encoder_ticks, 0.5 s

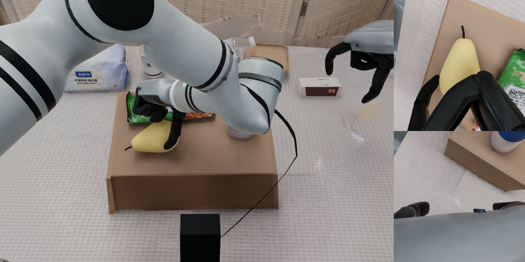R joints 39 -40 17 -92 -118 34 35, 425 -272 255, -18 30 -94, 85 52 0, 79, tips -3 88 132, -11 151 143, -18 80 87, -32 84 75, -49 86 65. L joints -124 -99 -10 -61 -85 84 82, 384 80 150, -16 -7 -98, 89 43 -18, 62, tips 22 86 129, 42 137 145, 31 82 79, 47 86 69, 60 82 58. Camera -65 1 689, 65 1 -76, 2 -100 0
2490,1598,2242,1004,703,2433,2446,79,-3,88,132,-11,151,143,-18,80,87,-32,84,75,-49,86,65,637,926,1932,1350,1077,2998,2981,62,22,86,129,42,137,145,31,82,79,47,86,69,60,82,58

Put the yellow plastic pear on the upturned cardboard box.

2490,1598,2242,1004,703,2433,2446,84,-3,89,131,-11,151,143,-18,80,87,-32,84,75,-49,86,65,637,927,1933,1347,1081,2998,2975,83,23,81,132,41,145,145,31,82,79,47,86,69,60,82,58
